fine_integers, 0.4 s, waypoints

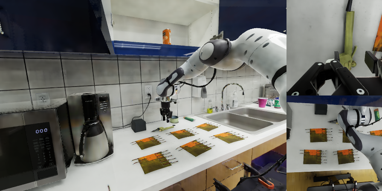R 737 -46 80, 1 0 -100, -100 -5 -1, 48. Camera -46 487 424, 91 -39 -13, -40 -91 -5
73712,-4636,7968,-22744,21608,-50,4831

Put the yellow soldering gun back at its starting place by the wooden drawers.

73375,-4569,7869,-22604,21794,69,4768
